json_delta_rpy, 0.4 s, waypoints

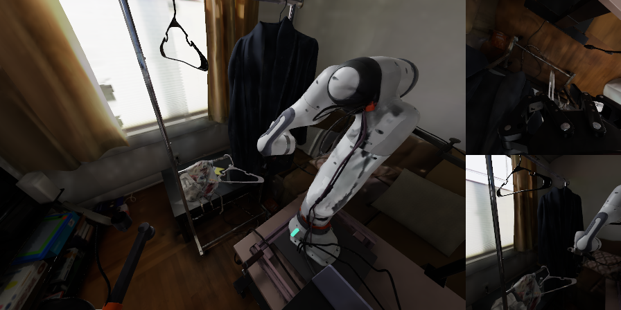R 355 -62 377, 5 11 -99, -46 89 7, 49. Camera -107 489 1069, 65 -44 -62, -56 -83 0

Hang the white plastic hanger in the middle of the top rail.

{"arm": {"position": {"x": 6.3, "y": 1.0, "z": -49.3}, "rotation": {"roll": -1.6, "pitch": -0.5, "yaw": 1.1}}}
